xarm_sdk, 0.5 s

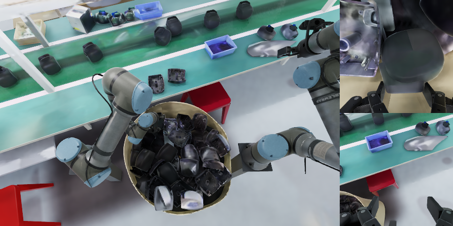R 367 -537 425, 47 0 -88, 0 -100 0, 88. L 327 92 -139, 45 -15 -88, 0 99 -17, 70. Camera -239 13 1098, 43 -1 -90, -1 -100 0
right.set_servo_cartesian([367.0, -536.5, 424.8, 179.8, -27.8, -0.1])
right.set_gripper_position(850)
left.set_servo_cartesian([327.3, 91.6, -138.6, -169.1, 26.4, -175.1])
left.set_gripper_position(683)

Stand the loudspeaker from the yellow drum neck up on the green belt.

left.set_servo_cartesian([322.6, 92.0, -122.2, -169.1, 26.2, -175.1])
left.set_gripper_position(293)
